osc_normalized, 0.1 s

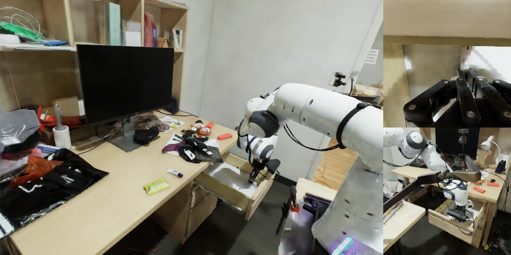R 351 -488 -186, 8 1 -100, 4 100 2, 12. Camera 178 585 590, 47 -78 -42, -83 -55 10

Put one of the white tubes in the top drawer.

[-0.001, -0.002, 0.003, 0.004, 0.004, -0.003, 0.99]
